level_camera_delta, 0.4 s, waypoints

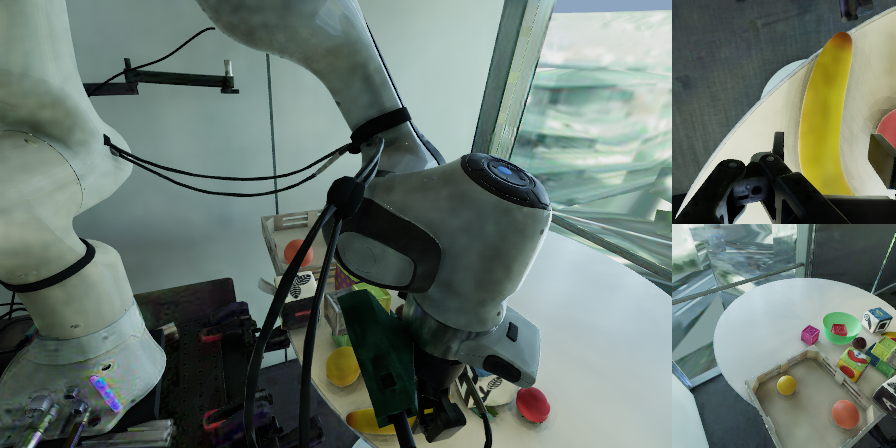R 115 422 280, -5 99 13, -23 -14 96, 64. Camera 493, 2 47 88, 100 -4 0

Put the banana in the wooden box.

R515502502502500499500
